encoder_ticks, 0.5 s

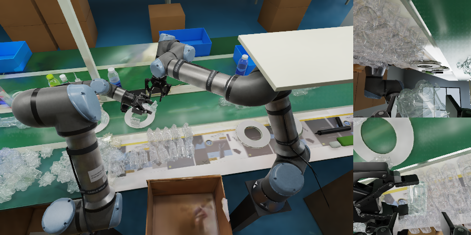R joints -47 -124 -63 -88 119 61, 519 46 231, -40 29 -87, -38 -92 -14, 57. L joints -90 -119 -94 -104 30 -41, 507 68 166, -36 -87 -34, 93 -38 -3, 66. Camera -221 47 960, 63 -10 -77, -16 -99 0
1512,632,1330,1045,3403,2747,57,1027,689,979,867,2393,1582,66

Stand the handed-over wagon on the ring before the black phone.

1522,634,1293,1084,3405,2759,57,1027,689,979,867,2393,1582,26
